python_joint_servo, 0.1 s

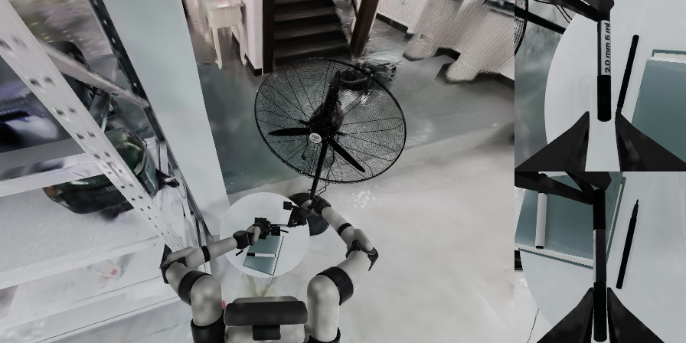R joints -48 42 -54 -75 22 20 -76, 460 -148 88, -25 60 -76, 92 -9 -37, 12. L joints -39 37 -69 -109 -12 30 -17, 462 -38 89, 50 -52 -70, -79 7 -61, 24. Camera -73 2 1182, 64 1 -77, -3 -100 -3
right.servo_j([-0.845, 0.731, -0.941, -1.314, 0.376, 0.355, -1.331])
right.gripper.move(0.012)
left.servo_j([-0.686, 0.653, -1.207, -1.904, -0.210, 0.519, -0.300])
left.gripper.move(0.024)

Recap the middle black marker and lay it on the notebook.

right.servo_j([-0.836, 0.772, -0.951, -1.359, 0.393, 0.336, -1.304])
right.gripper.move(0.000)
left.servo_j([-0.693, 0.801, -1.194, -1.976, -0.147, 0.461, -0.295])
left.gripper.move(0.025)
